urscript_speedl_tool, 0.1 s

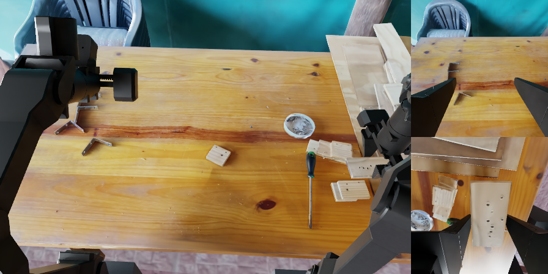R 377 600 368, 0 100 0, 4 0 -100, 46. L -221 453 483, 3 64 76, 100 1 -5, 86. Camera 739, 0 80 60, 100 0 0

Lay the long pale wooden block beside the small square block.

speedl(in_tool([-0.014, -0.028, 0.002, 0.00, 0.00, 0.00]), a=5) # right
rq_move(137) # right
speedl(in_tool([0.000, 0.000, 0.000, 0.00, 0.00, 0.00]), a=5) # left
rq_move(0) # left
